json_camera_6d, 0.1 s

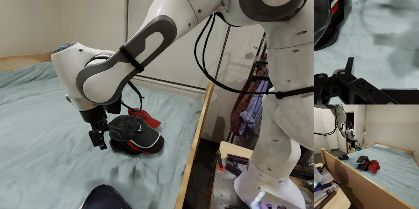R -195 132 603, 12 81 57, 15 56 -82, 88. Camera 570, 9 -91 -41
{"arm": {"position": [-0.195, 0.132, 0.603], "rotation": [0.981, -0.188, 0.053, 0.151, 0.557, -0.816], "gripper": 0.088}}

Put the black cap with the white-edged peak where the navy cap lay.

{"arm": {"position": [-0.173, 0.104, 0.654], "rotation": [0.983, 0.014, -0.181, -0.138, 0.703, -0.697], "gripper": 0.088}}
